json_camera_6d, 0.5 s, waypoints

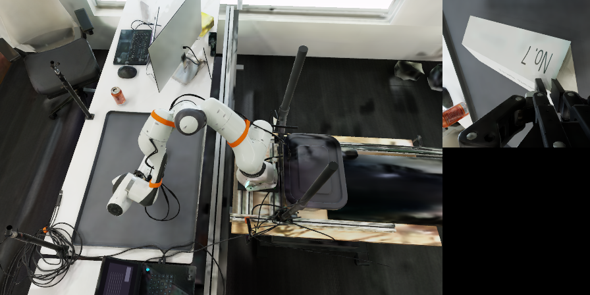R -423 149 1501, 6 -31 95, -22 92 32, 13. Camera 1481, 0 -46 -89
{"arm": {"position": [-0.423, 0.149, 1.501], "rotation": [0.974, 0.226, 0.009, -0.217, 0.923, 0.318], "gripper": 0.013}}

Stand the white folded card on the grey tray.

{"arm": {"position": [-0.433, 0.182, 1.517], "rotation": [0.977, 0.206, 0.046, -0.210, 0.919, 0.334], "gripper": 0.000}}
